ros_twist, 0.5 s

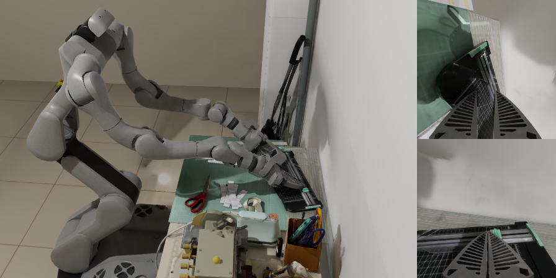R 793 -64 38, 82 17 -54, 21 -98 0, 0. L 703 98 41, 80 -22 -56, 54 -14 83, 33. Camera 571 -1553 1266, -9 82 -56, 99 10 0

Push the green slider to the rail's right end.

right_twist: {linear: {x: 0.030, y: -0.101, z: 0.001}, angular: {x: -0.01, y: 0.00, z: -0.12}}
right_gripper: {position: 0.000}
left_twist: {linear: {x: 0.000, y: -0.001, z: 0.000}, angular: {x: 0.00, y: 0.00, z: 0.00}}
left_gripper: {position: 0.034}
